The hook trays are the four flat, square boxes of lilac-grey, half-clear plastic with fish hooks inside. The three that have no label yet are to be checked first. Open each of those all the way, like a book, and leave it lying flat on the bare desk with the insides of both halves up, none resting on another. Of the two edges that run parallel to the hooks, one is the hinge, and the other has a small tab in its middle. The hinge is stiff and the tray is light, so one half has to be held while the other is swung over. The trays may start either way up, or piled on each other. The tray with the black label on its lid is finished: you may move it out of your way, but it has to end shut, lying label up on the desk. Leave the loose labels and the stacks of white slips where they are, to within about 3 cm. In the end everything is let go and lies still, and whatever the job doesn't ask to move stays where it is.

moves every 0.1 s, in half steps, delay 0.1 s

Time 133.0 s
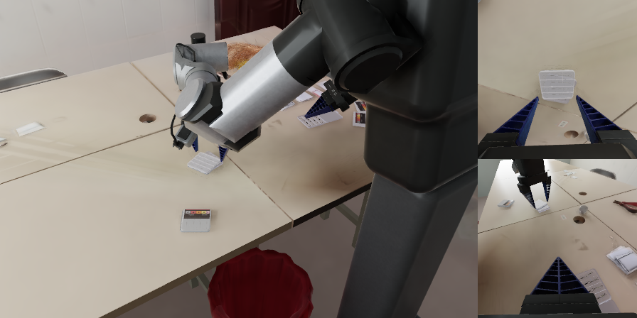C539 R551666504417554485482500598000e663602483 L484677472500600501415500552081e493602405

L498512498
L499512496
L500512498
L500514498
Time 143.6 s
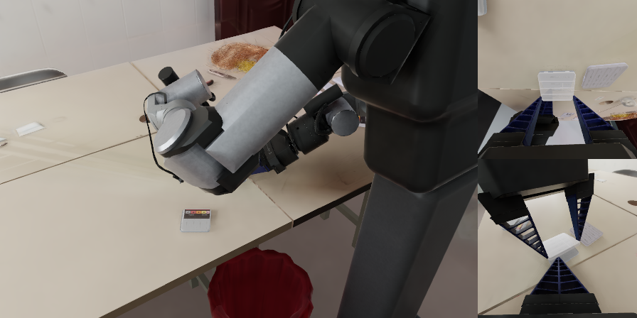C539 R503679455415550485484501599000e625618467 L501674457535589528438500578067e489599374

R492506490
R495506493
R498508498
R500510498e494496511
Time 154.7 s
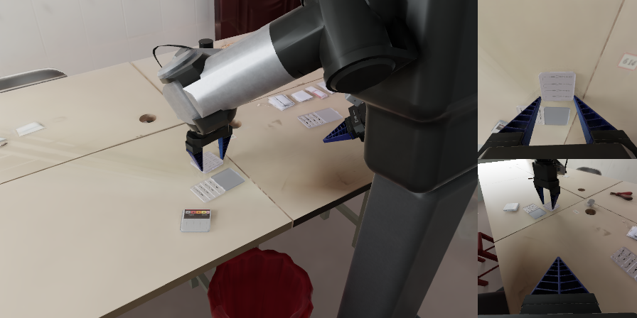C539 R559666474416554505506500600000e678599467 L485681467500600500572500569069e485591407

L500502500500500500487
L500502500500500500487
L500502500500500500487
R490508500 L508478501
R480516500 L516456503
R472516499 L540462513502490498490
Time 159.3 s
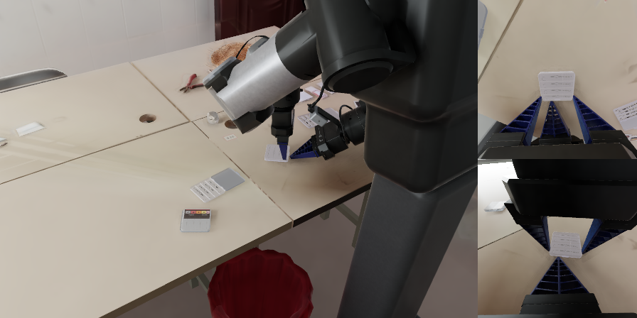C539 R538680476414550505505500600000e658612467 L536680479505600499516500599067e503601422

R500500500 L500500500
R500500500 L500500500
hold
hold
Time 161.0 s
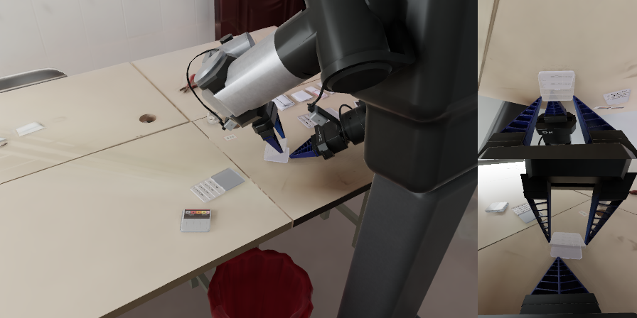C539 R538679476414550505505500600000e658612467 L534674480545589493516500599067e500598423

R493498505
R489500504
R489502504
R491502503
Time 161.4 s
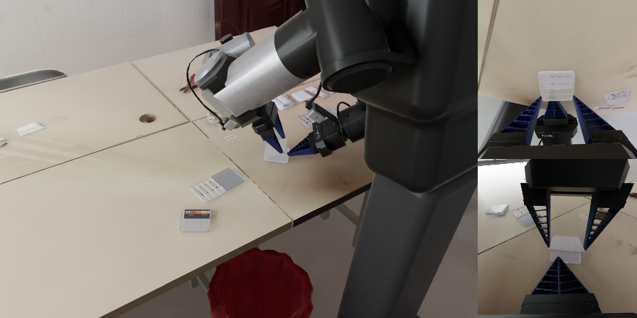C539 R536678476413550505505500600000e657613468 L534674480545589493516500599067e500598423

R491502503
R492502501
R496504501
R500504500
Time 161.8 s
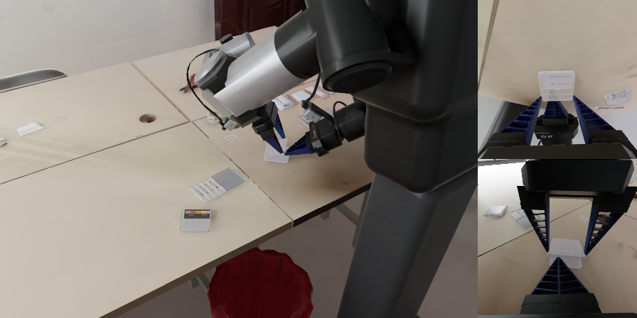C539 R534678476413550505505500600000e655613468 L534674480545589493516500599067e500598423

R502504500
hold
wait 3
R498504502500500498508 L500500500500500500508
R494506501
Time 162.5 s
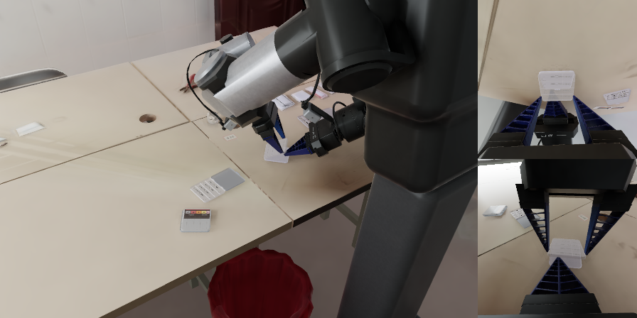C539 R534678477414550505506500600000e655613468 L534674480545589493516500599067e500598423

R492506501
R492508501
R494506501
R496506501
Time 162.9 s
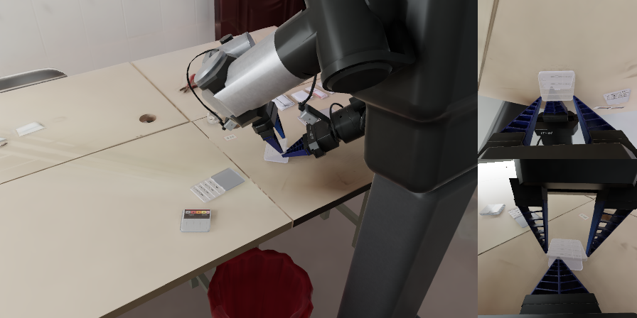C539 R533680477414551505506500600000e653614468 L534674480545589493516500599067e500598423

R500508500
R500508500
R500510500
R500500500
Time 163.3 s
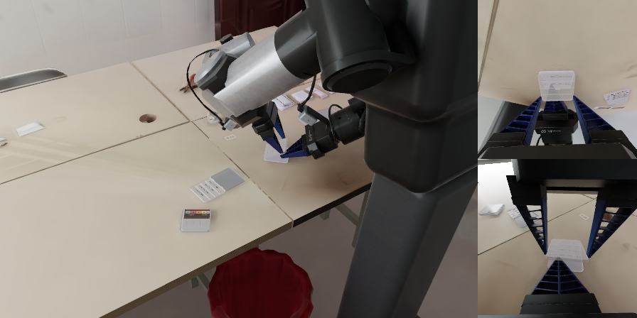C539 R532680477414550505506500600000e652614468 L534674480545589493516500599067e500598423

R500500500500500500500
hold
hold
L494492501
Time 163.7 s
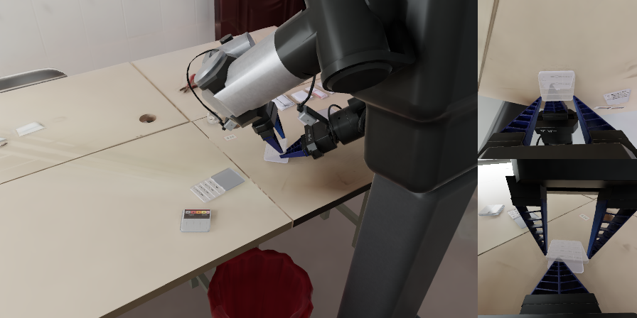C539 R532681477414550505506500600000e652614468 L534674480545589493516500599067e500598423

R502504500 L487484502
R502504500 L481480503
R502504500 L481484505
R502504500 L483488505500500500508
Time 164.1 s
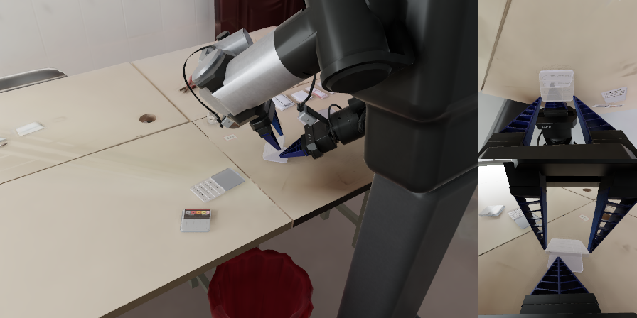C539 R531680477413549505506500600000e652614468 L532672480545589492517500599068e499597423

R502504500 L489492502
R502504500 L489494502
R502504500 L489494502
L487494502
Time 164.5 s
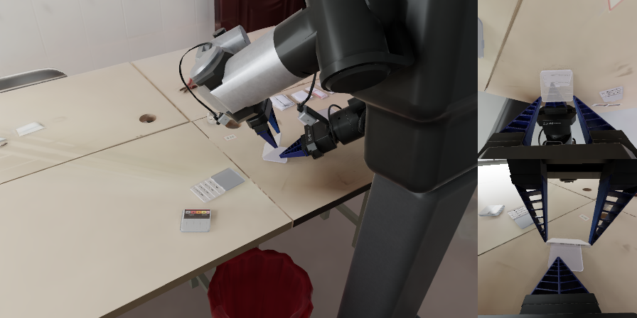C539 R531680477413550505506500600000e652614468 L530670480545589493517500599068e498596423

L487494502
L487494502
L492496501
L496498501e492490501
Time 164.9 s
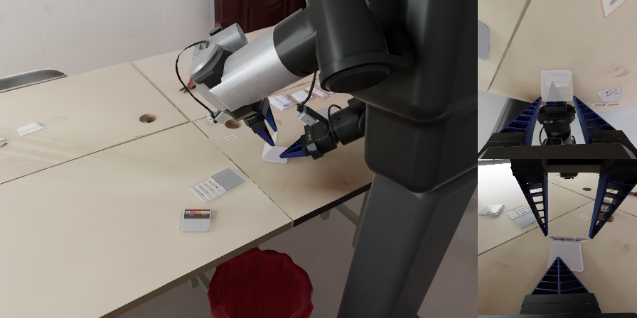C539 R531681477413550505506500600000e652614468 L528669481545589493517500599068e498595424

Le492492501
hold
hold
R500500500500500500490 L506500499501498514514
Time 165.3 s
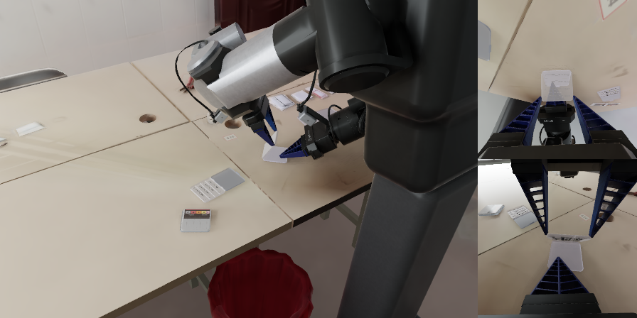C539 R531681477413550505506500600000e652614468 L528669481545589493517500599068e497594423

L517500497503498527514
L537500497507504530509
L545500498507504532500
L536502513506504534500
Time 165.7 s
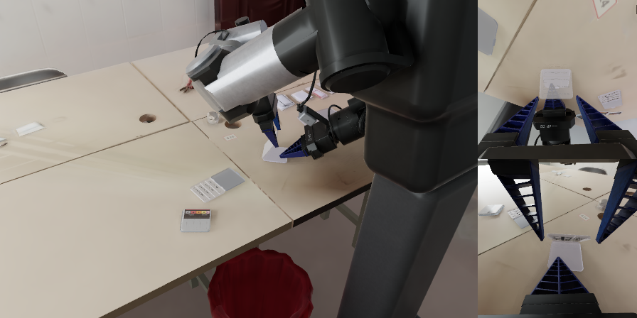C539 R531681477413550505506500600000e652614468 L531669481528596496514501599081e497595422

L525504529506506534500
L481498527505504529500
L446490519504502523500
L450492509501500514500
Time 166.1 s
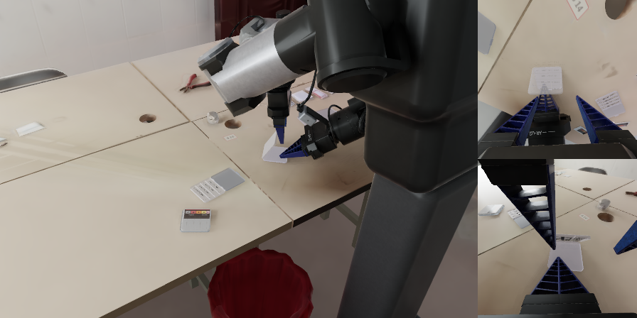C539 R531681477413550505506500600000e652614468 L532669486506600499516500599081e500594427

L452504506501500506500
L438512507
L432514508499498504500
L446530509
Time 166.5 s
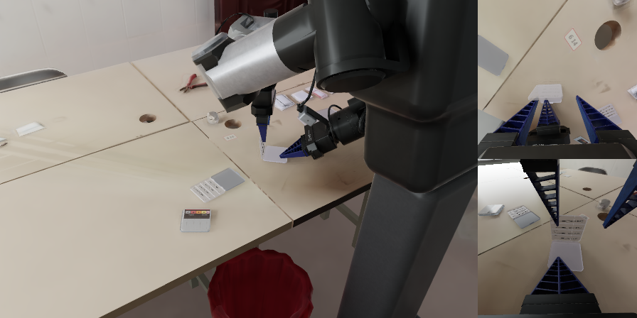C539 R531681477413550505506500600000e652614468 L520669488501600500517500599081e498592427

L450546507
L465538500
L480536496
L488544500
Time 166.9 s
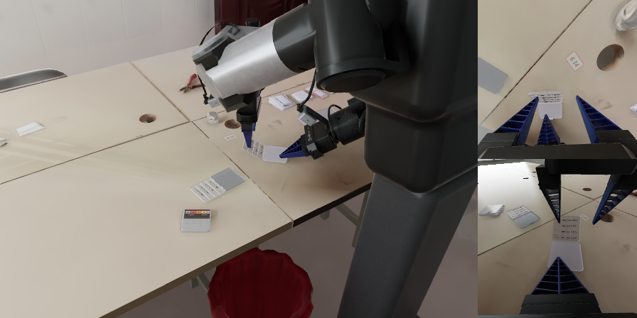C539 R531681477413550505506500600000e652614468 L512676489500600501516499599081e498592427

L491536496
L495518495
L498506498
L498504498
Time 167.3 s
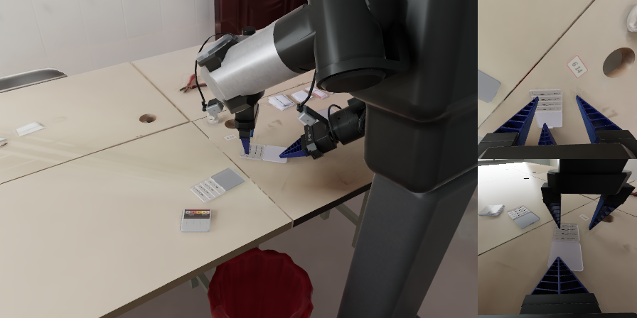C539 R531681477413550505506500600000e652614468 L511681489500600500516500599081e500593428

R502490498 L500490498
R502478498 L500476498
R512454500 L500452500
R518432501 L500436502
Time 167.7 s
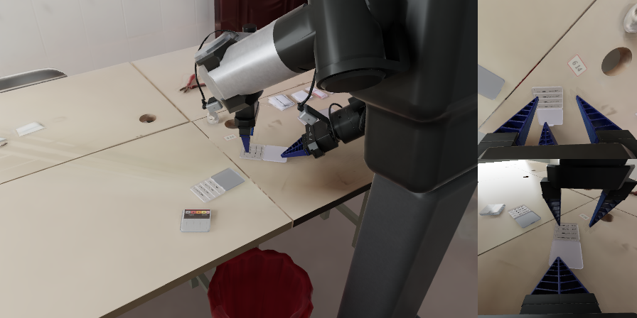C539 R533679477414551505505500600000e653614469 L511678489500600500516500599081e499592427

R512452500 L499458504
R500476498 L500488502
R498492500
R498494502
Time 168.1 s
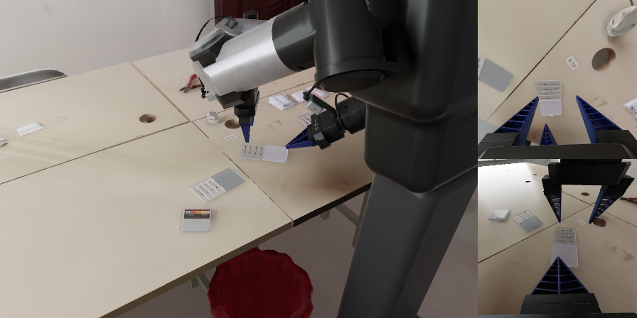C539 R535672477414551505505500600000e657612469 L511671489500600500516500599081e496590427

R498494502
R498492502
R498494502
R498496500
hold
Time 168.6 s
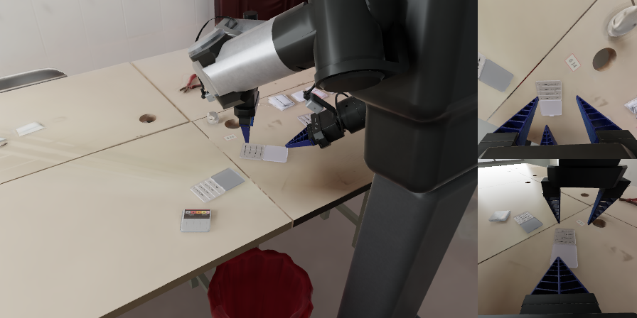C539 R535672477414550505506500600000e658612469 L511671489500600500516500599081e495590427

hold
R517474505500500500540 L488474486
R535450510498500500540 L475450471
R544438514500500500540 L467438468
R542436514500500500540 L471438468
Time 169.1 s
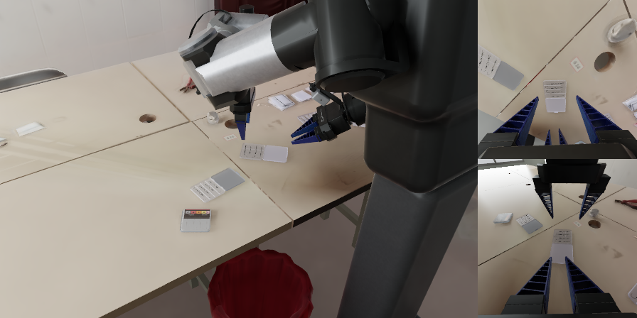C539 R539665478414550505506500600036e663608471 L507665485500600500516500599081e491588423

R543438512500500500539 L471438470
R542436514502500502525 L471438470
R525464507500500500509 L483464483
R506490501 L495488495e489484496
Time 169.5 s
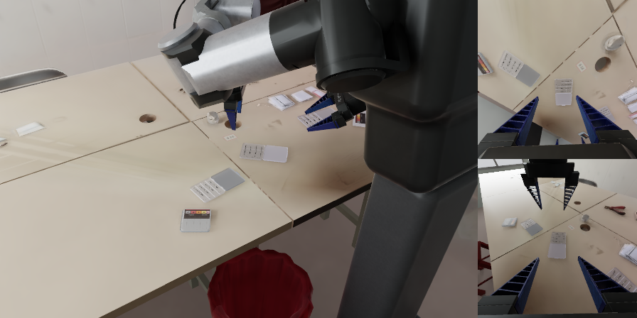C539 R548653481414550505506500600081e672601475 L501653479500600500516500599081e484583417

Le496488501
hold
hold
hold
